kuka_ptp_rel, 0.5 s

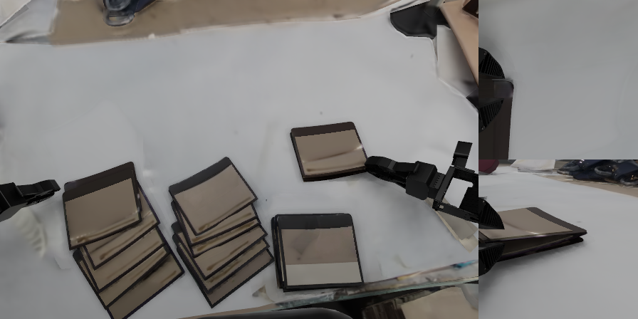R joints -48 -93 81 -95 -143 28 25, 425 -386 47, 66 62 -43, -23 -39 -89, 15. L joints -4 71 5 -87 119 60 22, 469 443 46, 53 -33 -78, 23 -83 51, 22. Camera 149 4 720, 45 -6 -89, -14 -99 0

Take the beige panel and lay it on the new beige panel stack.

R: PTP_REL {A1 0.17, A2 -2.08, A3 0.22, A4 -0.27, A5 0.33, A6 1.27, A7 1.58}
R: GRIP(21.8)
L: GRIP(22.5)
